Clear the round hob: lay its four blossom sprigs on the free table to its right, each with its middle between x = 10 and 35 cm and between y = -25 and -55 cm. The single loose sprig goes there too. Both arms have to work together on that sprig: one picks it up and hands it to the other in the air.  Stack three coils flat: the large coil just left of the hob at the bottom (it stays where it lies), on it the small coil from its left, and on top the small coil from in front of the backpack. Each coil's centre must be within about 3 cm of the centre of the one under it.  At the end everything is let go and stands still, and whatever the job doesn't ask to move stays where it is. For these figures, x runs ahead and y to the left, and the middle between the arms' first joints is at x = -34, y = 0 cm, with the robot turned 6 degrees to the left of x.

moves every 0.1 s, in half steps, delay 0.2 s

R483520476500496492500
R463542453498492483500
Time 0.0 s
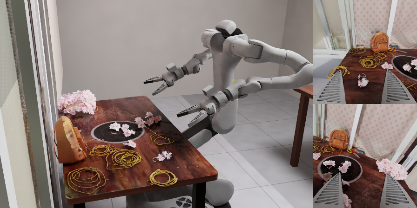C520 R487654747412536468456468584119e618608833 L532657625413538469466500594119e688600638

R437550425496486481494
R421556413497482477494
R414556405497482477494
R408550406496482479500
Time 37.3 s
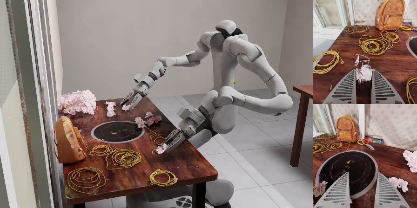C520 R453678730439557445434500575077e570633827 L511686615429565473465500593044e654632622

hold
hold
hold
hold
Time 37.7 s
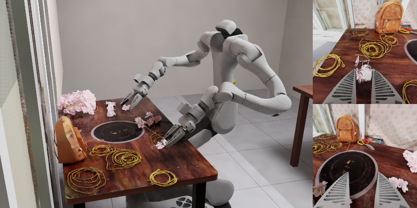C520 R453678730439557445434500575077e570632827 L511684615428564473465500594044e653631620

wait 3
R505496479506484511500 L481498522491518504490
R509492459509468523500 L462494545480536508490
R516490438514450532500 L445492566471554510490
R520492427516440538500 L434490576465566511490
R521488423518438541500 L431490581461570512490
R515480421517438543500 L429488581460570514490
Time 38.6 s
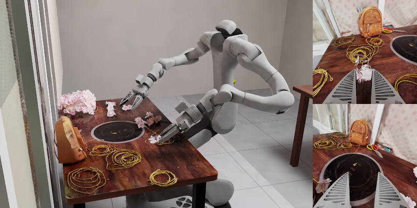C520 R456677719447551432416479550077e566628830 L500683628418556490498515599044e649622611

R509472422517438545500 L424482577462570516490
R505466423516436547500e434518465 L421476573462570516490
R501460422514438548500e431534448 L417470570461570518490
R502460416513438546500 L412462567461570520490
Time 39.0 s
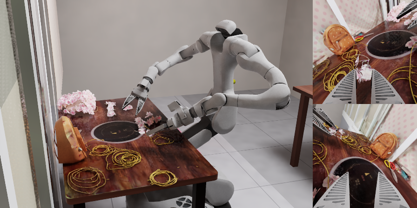C520 R461677704467549419413451506077e554625828 L488683647416550519542540581044e634612600

R500462426510448539500 L407458568461568520490
R493460439509456535500 L405454571463568521490
R496474464504476519500 L415454563469558518490
R493480484500492508500 L427458554476550517490
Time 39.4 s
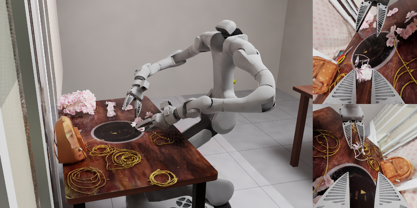C520 R464674690486550415433432471077e543630818 L474682662428551546568562539043e616613597

R500496498 L456472531487528512490
R504502501 L479478510494510507490
R504502501 L498496500
R503504503
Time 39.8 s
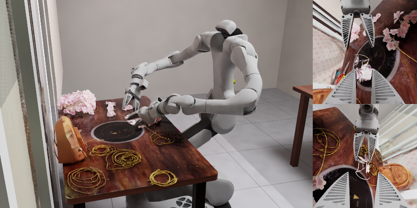C520 R462671688487549414436430470077e540631815 L465677669434551555569570517043e602616598

L502504500
L502504500
hold
hold
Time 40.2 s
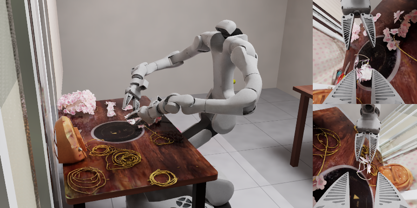C520 R463671688487550414436430469077e540632814 L465677669435552555569570516043e602616598

hold
R496514481498500500500
R492526463
R490522453
R486512454496500501500
R486512460
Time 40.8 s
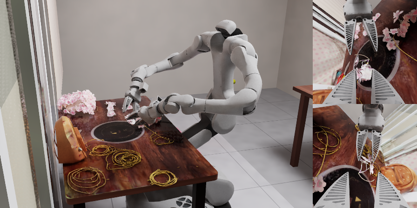C520 R463676684488550414436430468077e539634811 L465677669435552555569570516043e602616598

R489508465
R493500478498500502460
R494496489498500500460
R497496495498500500460
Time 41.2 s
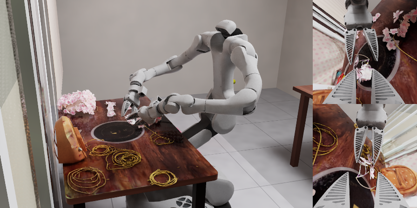C520 R461679678488549414436429469058e537637805 L465677669435552555569570516043e602616598

R497496497498502500460
R497496497498502500460
R497496497498502500460
R497496497
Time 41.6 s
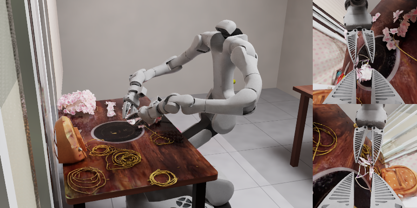C520 R461679678488549414436429469049e537638805 L465677669435552555569570516043e602616598

R498496498
R498496498
R498496498
hold
hold
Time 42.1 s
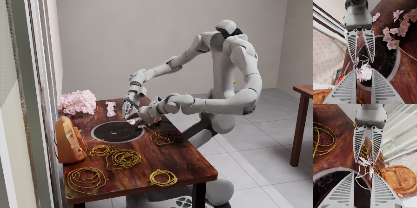C520 R461679678487549414436429469049e537638805 L465677669435552555569570516043e602616598

hold
L502500500502500498526
L502500498502500498526
L504500499500500500524
R503508505 L505498497500500500505
R503508505 L524480476
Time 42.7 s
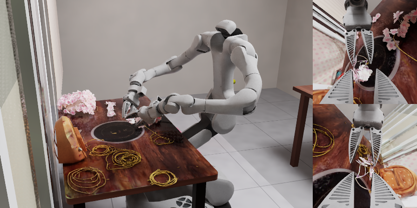C520 R460678677487547413436429471048e537638805 L466677669435552556570570516067e603615598

R501506504 L542464456
R499506533497514493490 L562476423505484497500
R497508561493532484490 L571492399514468493500
R504522595491548474490 L575528381519454486500
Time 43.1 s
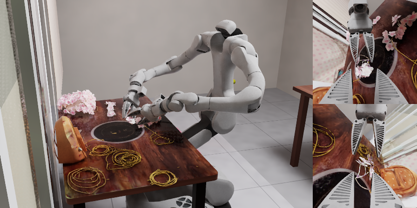C520 R460677678485547413434429474048e541637808 L471669662432549555568570521067e611608596

R510532615491556467490 L574548375522450482500
R516542624490560463490 L574556375525448481494e562418505
R522546626490562461490 L576556377525448481494e564446514
R524548624490560461490 L584570379531444480494
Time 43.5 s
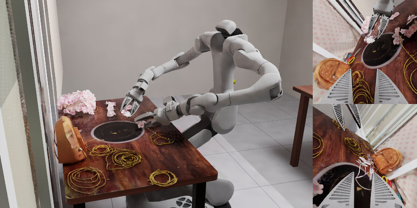C520 R456675699460542419419442510048e555633822 L481668637419545538559561553065e627594594

R527548621490560461490 L593578363534436477500e616538533
R525546620488562463490e607516505 L600580352536430475500e628562542
R521538619486562462490e601530485 L599578366538436478500
R515532620483562464490 L573546381532444484495
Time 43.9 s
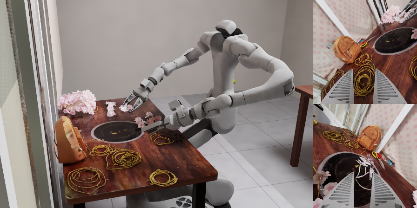C520 R456679723439548437421464550048e574630829 L493675613414548515538542582059e642593598

R509524619485564466490 L564534377527444488495
R507522618485564466490 L564532377527444488495
R504518613485562466490 L562528376527444488500
R497538587487550475490 L560524376527444488500
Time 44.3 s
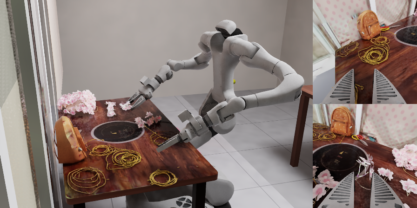C520 R458685748429559462446488583048e587638822 L506682589417555492505520598053e655601605

R495560560491536484490 L558522376527446488500
R499566531494518490490e516510481 L548518392523454491500
R501556504497506497490e516496501 L540514409516462491500
R500536498 L521506449509478496500
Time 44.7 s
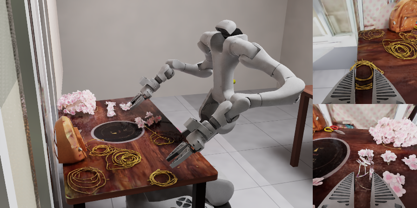C520 R457694762429567477469500595048e590646811 L517686566428565475470503595051e658605607

R504522499 L507498479502492498500
R502510498500498500539 L501498496
R505508497500498498539 L503500497
R503506497500500498534 L503500497
